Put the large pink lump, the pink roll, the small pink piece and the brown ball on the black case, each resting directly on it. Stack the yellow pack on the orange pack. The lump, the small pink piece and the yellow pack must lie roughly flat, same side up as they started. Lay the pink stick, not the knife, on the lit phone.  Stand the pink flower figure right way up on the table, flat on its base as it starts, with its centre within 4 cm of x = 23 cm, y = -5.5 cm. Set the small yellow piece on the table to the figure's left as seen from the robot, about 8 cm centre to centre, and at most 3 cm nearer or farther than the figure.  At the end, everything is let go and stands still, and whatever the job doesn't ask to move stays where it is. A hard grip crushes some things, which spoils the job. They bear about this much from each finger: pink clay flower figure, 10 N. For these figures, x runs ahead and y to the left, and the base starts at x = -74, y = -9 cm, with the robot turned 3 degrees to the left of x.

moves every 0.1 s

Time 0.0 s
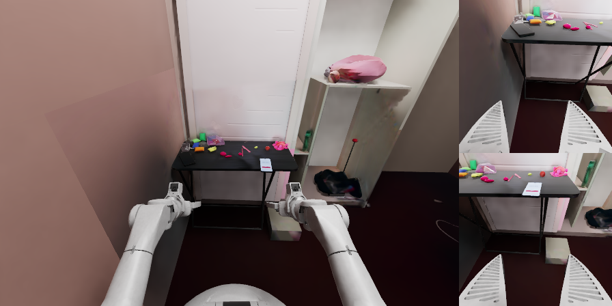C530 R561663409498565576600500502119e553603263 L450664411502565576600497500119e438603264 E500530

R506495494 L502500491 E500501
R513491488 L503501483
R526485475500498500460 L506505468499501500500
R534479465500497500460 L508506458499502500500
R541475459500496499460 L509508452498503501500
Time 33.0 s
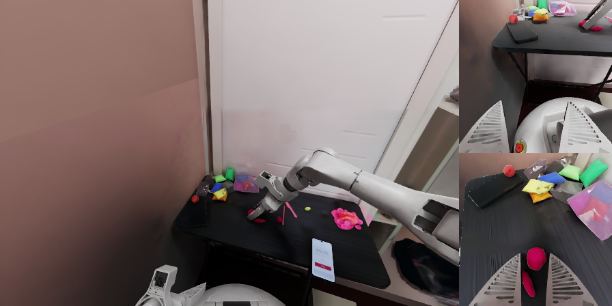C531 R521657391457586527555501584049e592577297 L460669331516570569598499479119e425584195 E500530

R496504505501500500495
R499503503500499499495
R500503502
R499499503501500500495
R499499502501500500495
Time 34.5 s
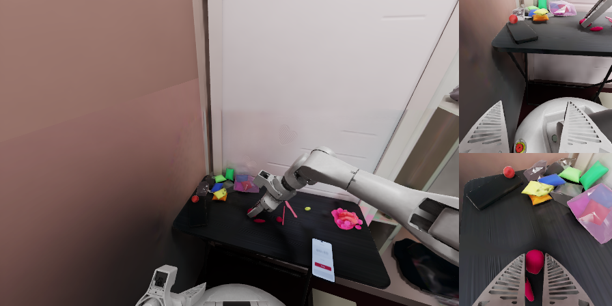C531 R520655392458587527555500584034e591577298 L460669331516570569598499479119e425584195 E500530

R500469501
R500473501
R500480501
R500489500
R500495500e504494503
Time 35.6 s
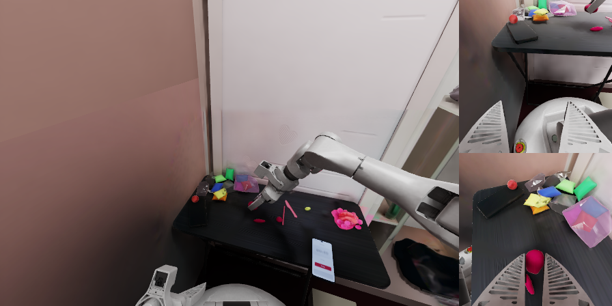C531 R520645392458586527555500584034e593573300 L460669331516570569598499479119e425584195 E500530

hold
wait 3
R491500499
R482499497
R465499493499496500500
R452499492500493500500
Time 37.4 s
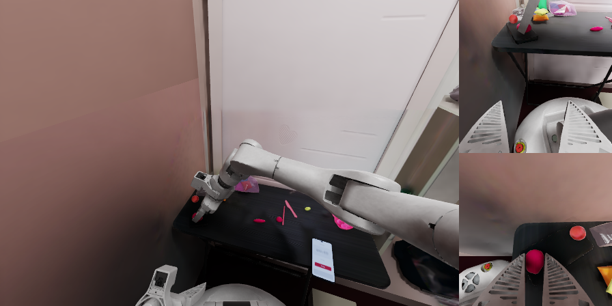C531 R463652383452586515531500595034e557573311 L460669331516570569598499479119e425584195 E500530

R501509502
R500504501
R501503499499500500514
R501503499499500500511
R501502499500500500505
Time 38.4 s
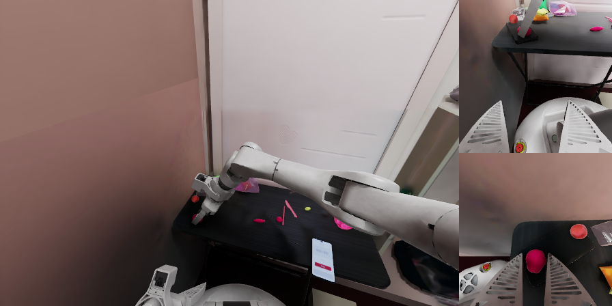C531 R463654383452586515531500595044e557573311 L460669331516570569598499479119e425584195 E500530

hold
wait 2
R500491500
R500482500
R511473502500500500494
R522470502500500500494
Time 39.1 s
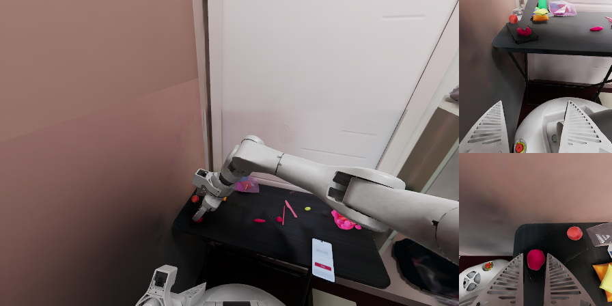C531 R465647383452586515531500595039e561571312 L460669331516570569598499479119e425584195 E500530

R542478502500499500500
R556487501500497500500
R564494503500496500500
R564498502500495500500
R565499504501495499500
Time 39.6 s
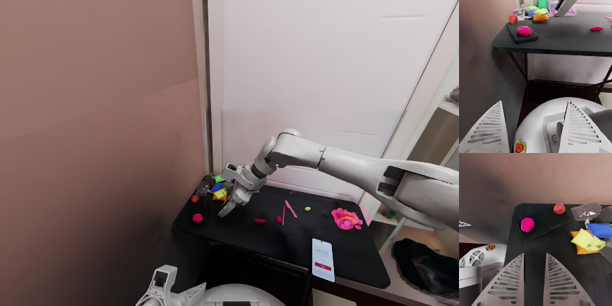C531 R492643382451586511524501597037e584567310 L460669331516570569598499479119e425584195 E500530

R565499504501495499500
R564498503500494500500
R564499503500494500500
R565499504501495500500
R565499503501495500500
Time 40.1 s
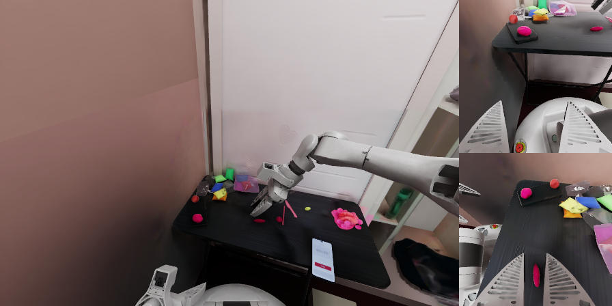C531 R524643383450586506513501599037e601561303 L460669331516570569598499479119e425584195 E500530

R565500502500495499500
R564499502500495499500
R558499502500496500500
R554499502500497500500
R539499501
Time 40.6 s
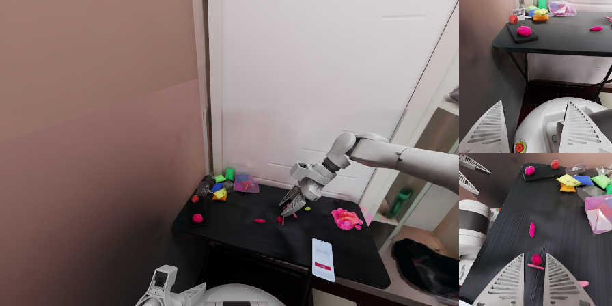C531 R552644384450587502506501600037e608558299 L460669331516570569598499479119e425584195 E500530

R527499501
R513499500
R505499500
hold
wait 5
R495507500500505500500
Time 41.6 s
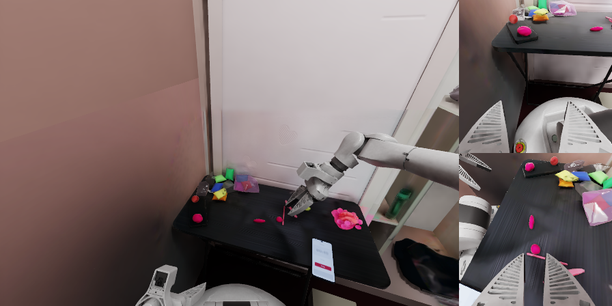C531 R557644384450587503507500600037e609558298 L460669331516570569598499479119e425584195 E500530

R490515499500509500500
R484525497500512501500
R480531499500513501500
R484527497499508500500
R487518498
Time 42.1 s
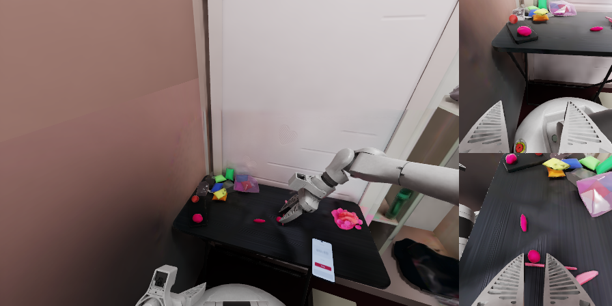C531 R550655384451587512523500597037e610562294 L460669331516570569598499479119e425584195 E500530

R490509500499500501495
R494506500499500500495
R495504499500500500495
R497503499
R498503499499500500495
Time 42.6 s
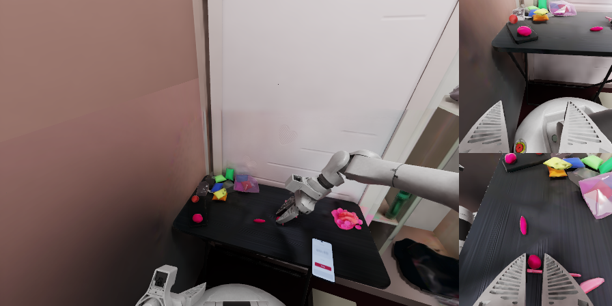C531 R548657385451587511523500597029e608563295 L460669331516570569598499479119e425584195 E500530

R499502499499500500495
R499501499500500500495
R499500500500500500495
R499500500500500500495
R499501500500500500495
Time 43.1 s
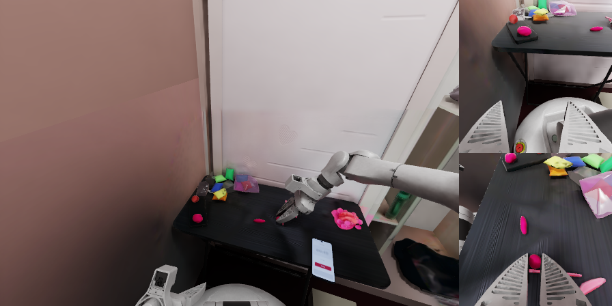C531 R548657385451587511523500597022e608564295 L460669331516570569598499479119e425584195 E500530

R499501500500500500495
R500500500500500500495
R500494500500500500508
R500489500
R500477501
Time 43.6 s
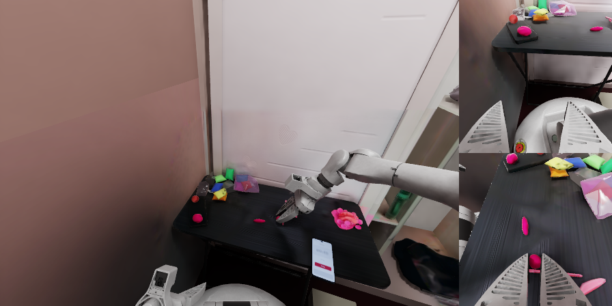C531 R548655384452587510522501598022e608563295 L460669331516570569598499479119e425584195 E500530

R500467502
R500471503
R501478502
R500487501
R499493502
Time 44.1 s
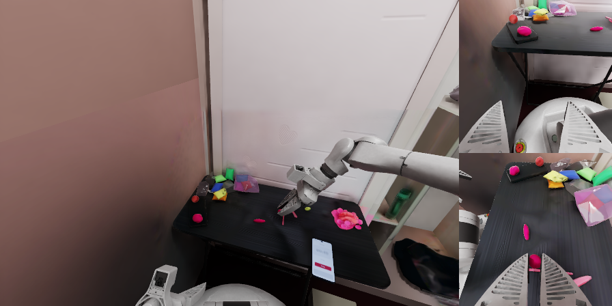C531 R548646384452587511522500597022e611559295 L460669331516570569598499479119e425584195 E500530

R499497501
R499497501
R498497501
R499497501
R499497501
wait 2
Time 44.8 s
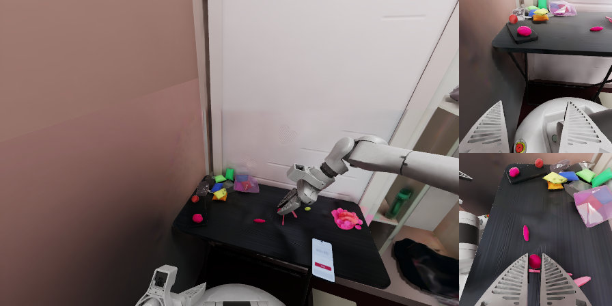C531 R548645385451587511522500597022e610559295 L460669331516570569598499479119e425584195 E500530

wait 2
R491500502
R482500504
R464499508500504500500
R451499511500508500500
R441499512500511500500
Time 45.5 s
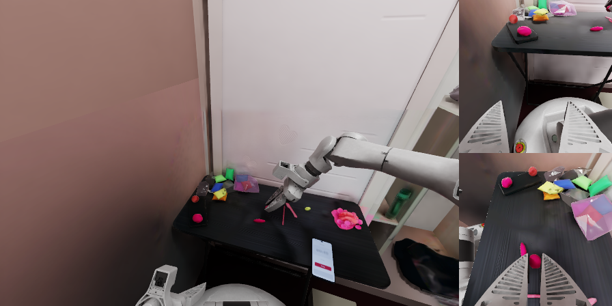C531 R533644389453587516532500595022e604561300 L460669331516570569598499479119e425584195 E500530

R437501512500513500500
R436503509500514500500
R435504507499515500500
R434506506499514500500
R434507505499514500500
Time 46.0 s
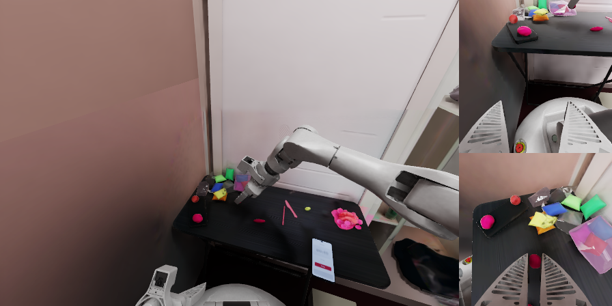C531 R503643398459586530557498582022e581570308 L460669331516570569598499479119e425584195 E500530

R433506505498514500500
R431506503498514501500
R430507503498512501500
R429510501498509501500
R443514504499505500500
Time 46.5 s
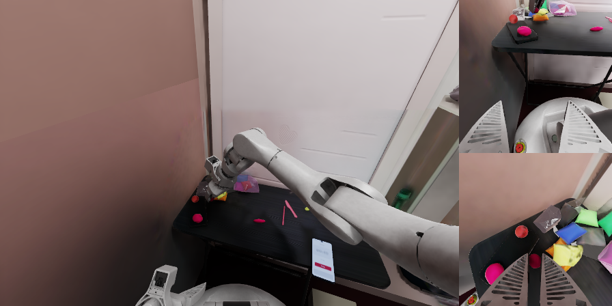C531 R472646403467587537574500567022e545573309 L460669331516570569598499479119e425584195 E500530

R454516505
R476518505e482489501
R490516503e496497500
R501510506
R501505503
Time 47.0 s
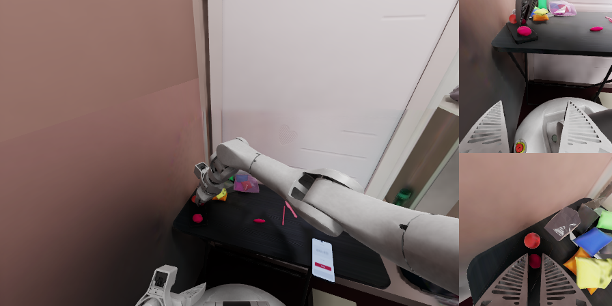C531 R464654404467587537575501566022e536569309 L460669330516570569598499479119e425584195 E500530

R499502501501500500514
R499501500501499500509
hold
hold
hold
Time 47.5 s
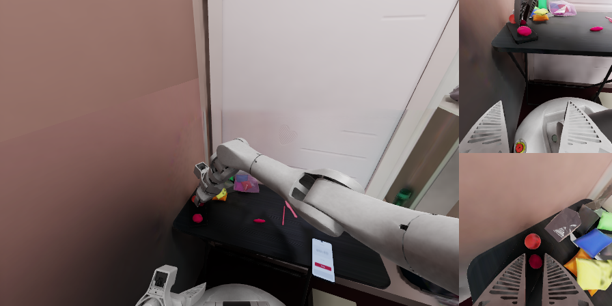C531 R463654404466586537574500567032e536569309 L460669330516570569598499479119e425584195 E500530

hold
hold
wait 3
R500490500
R500480500
R514473496
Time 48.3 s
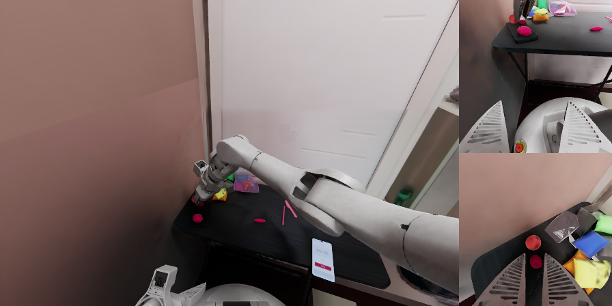C531 R464649404466586538574500567032e540569310 L460669330516570569598499479119e425584195 E500530

R527470493499499500500
R547484486499492500500
R560494482500485500500
R572501482500481498500e598488507
R572498487501479499500e594472503
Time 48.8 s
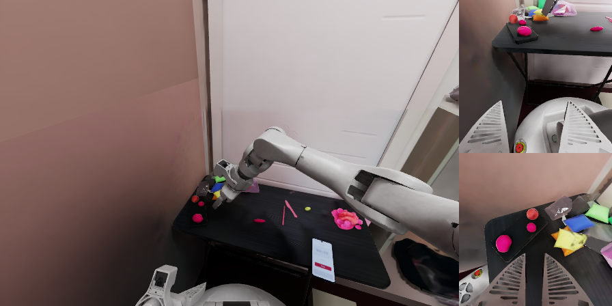C531 R487645393458587526555502584032e571570311 L460669330516570569598499479119e425584195 E500530

R574490496502480500500
R571491494502479500500
R568492491502479500500
R567492490502479501500
R562493490501482501500
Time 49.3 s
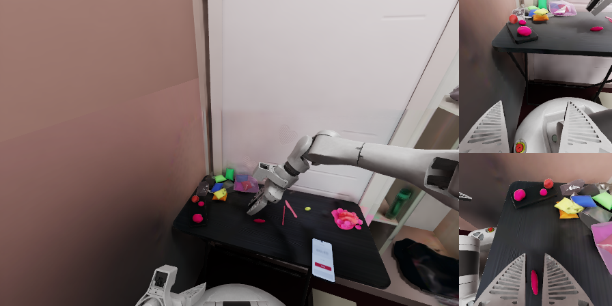C531 R520645385451587508517501598032e600558306 L460669331516570569598499479119e425584195 E500530

R559495491501487500500
R542496494501493500500
R529497496
R515498499
R505499500
